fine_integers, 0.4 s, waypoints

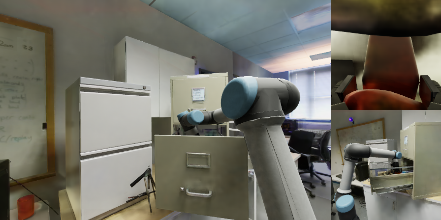R 556 -166 241, -32 -28 -91, 67 -75 -1, 59. Camera -12 517 529, 81 -58 1, -58 -81 -2
55576,-16589,24097,27352,10465,-6103,5937

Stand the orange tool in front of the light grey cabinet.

55458,-16529,27083,27278,10577,-6076,1916
